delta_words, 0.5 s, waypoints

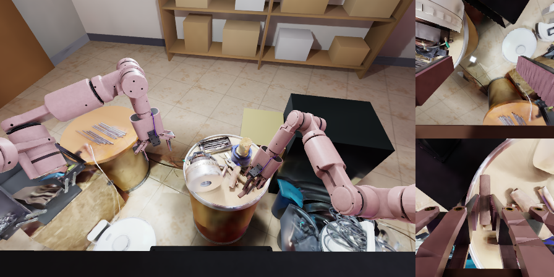R 147 719 354, -34 91 -24, -59 -1 81, 14. L -187 588 429, 4 100 -6, -87 0 -49, 81. Base. Camera 778, -1 76 65, 100 1 0

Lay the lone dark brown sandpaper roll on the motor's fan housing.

R left 14 up 112 away 2 cw 12 close 7 L right 0 close 1 B500500500
